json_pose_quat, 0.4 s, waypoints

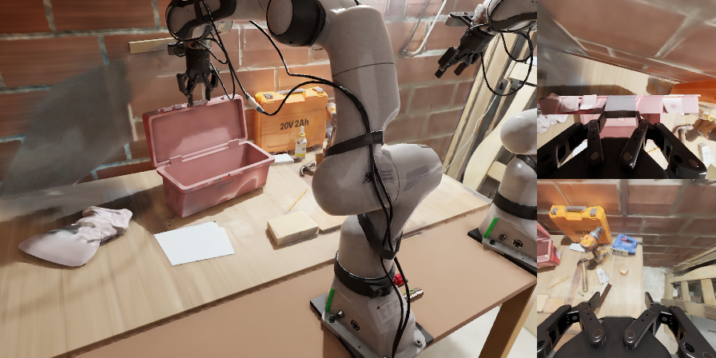R 353 -337 384, 48 1 -87, -1 -100 -1, 90. L 719 385 306, 16 1 -99, 19 -98 2, 62. Camera -408 725 633, 78 -41 -48, -47 -88 0
{"right": {"position": [0.353, -0.337, 0.384], "rotation": [0.005, -0.968, 0.005, -0.250], "gripper": 0.090}, "left": {"position": [0.719, 0.385, 0.306], "rotation": [0.004, 0.992, 0.096, 0.079], "gripper": 0.062}}

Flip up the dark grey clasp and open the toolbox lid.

{"left": {"position": [0.732, 0.387, 0.301], "rotation": [-0.004, 0.994, 0.090, 0.069], "gripper": 0.040}}
